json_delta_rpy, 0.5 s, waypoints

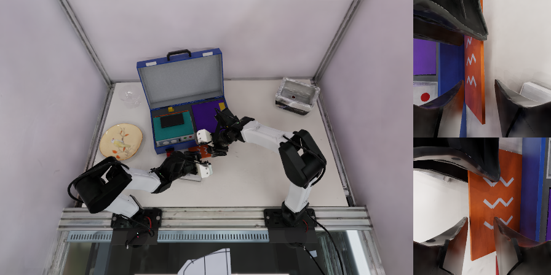R 266 0 73, -7 67 -74, 97 21 9, 31. L 250 57 49, 56 -70 -44, -72 -15 -68, 37. Camera -179 -3 962, 50 3 -86, 0 -100 -3

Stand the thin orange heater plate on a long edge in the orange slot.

{"right": {"position": {"x": 0.2, "y": 0.2, "z": 0.0}, "grip": 0.36}, "left": {"position": {"x": 12.3, "y": -6.4, "z": 8.3}, "rotation": {"roll": -0.8, "pitch": -1.5, "yaw": -0.9}, "grip": 0.43}}
